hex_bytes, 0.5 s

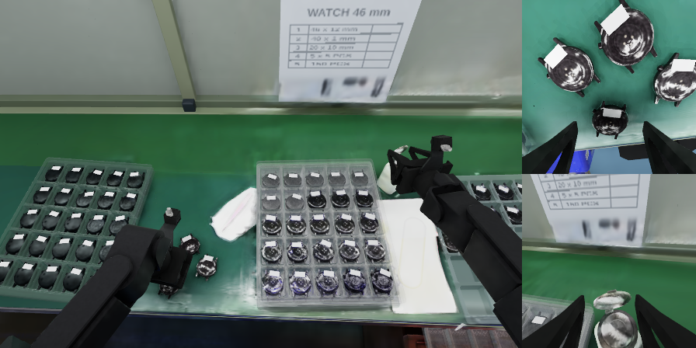R 298 582 429, -21 26 94, 98 8 20, 50. L -212 669 190, 0 100 0, 98 0 -21, 65. Camera 670, -2 84 55, 100 3 0

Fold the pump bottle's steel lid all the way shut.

9047E181A75F48D7D076D80080080080080080058A
